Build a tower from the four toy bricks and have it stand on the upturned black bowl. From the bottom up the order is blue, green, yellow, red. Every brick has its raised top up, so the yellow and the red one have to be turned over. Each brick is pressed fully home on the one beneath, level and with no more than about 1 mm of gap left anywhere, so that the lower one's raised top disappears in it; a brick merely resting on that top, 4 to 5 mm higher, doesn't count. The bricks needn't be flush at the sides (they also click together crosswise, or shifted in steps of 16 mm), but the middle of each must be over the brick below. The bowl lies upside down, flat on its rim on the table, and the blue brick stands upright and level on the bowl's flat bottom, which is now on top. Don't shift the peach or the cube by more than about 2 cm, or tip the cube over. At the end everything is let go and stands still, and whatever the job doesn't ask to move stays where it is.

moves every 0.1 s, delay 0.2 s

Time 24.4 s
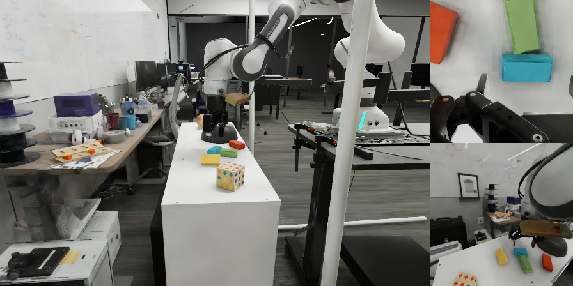C517 R499572473500600500453500412089e594437491

R495518496500501500500
R494514496
R494513496
R494512495
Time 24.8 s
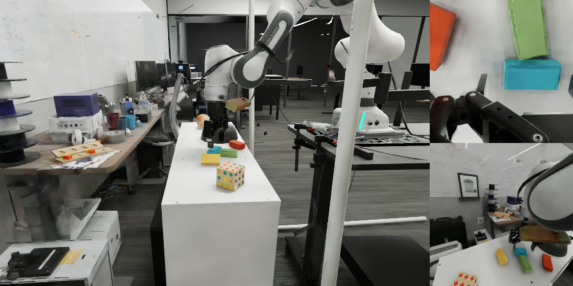C517 R500576474500600501453501412089e593439490

R495512495
R495513495
R495513496
R495511496
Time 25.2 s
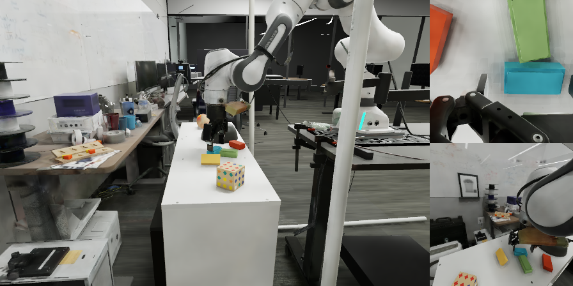C517 R500579474500600502453501412089e592441490

R495508496
R495505496
R495504495
R495503495
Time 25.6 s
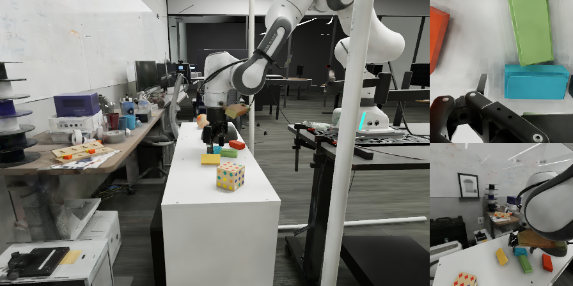C517 R499581474500600502453502412089e591443489

R496503496
R498503498
R499502499
hold
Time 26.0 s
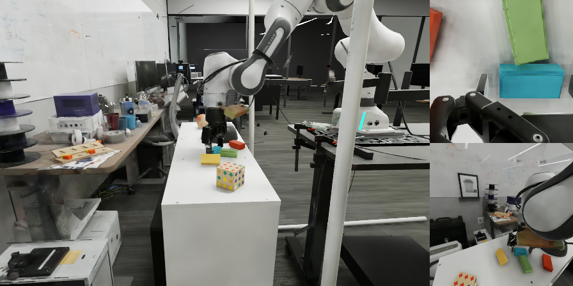C517 R498582473500600501453501412089e590443489

hold
hold
R502499500
R502499501
